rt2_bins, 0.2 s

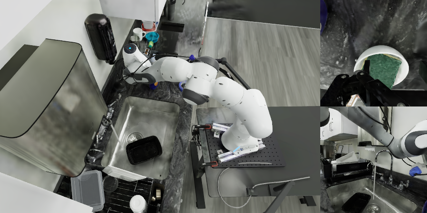R 641 -467 99, 9 -33 -94, 99 13 5, 76. Camera 469 470 1081, -1 -56 -83, -100 2 0

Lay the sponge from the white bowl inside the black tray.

0 128 118 129 130 122 113 34
